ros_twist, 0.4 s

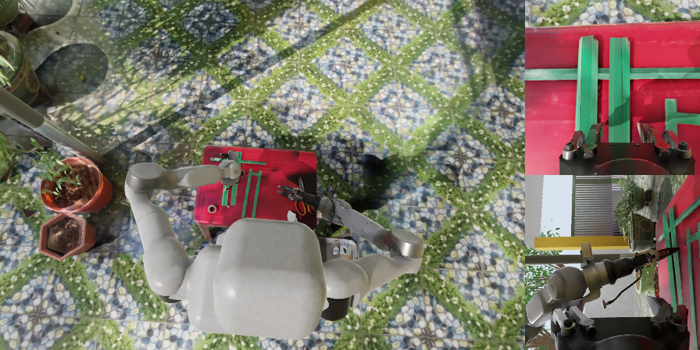R 381 -79 180, 26 97 0, 0 0 -100, 83. L 493 140 14, 29 0 -96, 0 -100 0, 45. Camera 50 -19 1378, 31 2 -95, 8 -100 1

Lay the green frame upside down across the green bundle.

right_twist: {linear: {x: 0.001, y: -0.027, z: -0.001}, angular: {x: 0.00, y: 0.00, z: 0.00}}
right_gripper: {position: 0.084}
left_twist: {linear: {x: -0.060, y: -0.043, z: 0.102}, angular: {x: 0.00, y: 0.02, z: -0.03}}
left_gripper: {position: 0.046}
